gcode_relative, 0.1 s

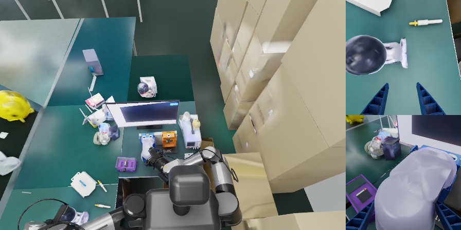R 406 186 209, 66 58 -49, 64 -77 -5, 87. L -3 639 216, 24 -7 -97, -24 -97 1, 41. Camera -94 36 1450, 55 -3 -83, -5 -100 0

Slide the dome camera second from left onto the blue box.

T1 G91 G1 X0.2 Y0.1 Z-2.2 A0.0 B0.0 C0.0 S70.4
T2 G91 G1 X0.0 Y0.0 Z0.0 A0.0 B0.0 C0.0 S41.6
